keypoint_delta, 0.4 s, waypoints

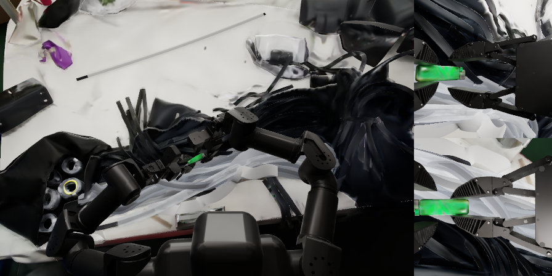R -14 1040 392, -34 91 -24, -57 0 82, 42. L -56 1037 364, 63 64 44, 57 0 -82, 22. Camera 1207, 1 91 42, 100 -1 0

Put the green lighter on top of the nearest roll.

R507495504503500497498500506 L490494493494500510505500493
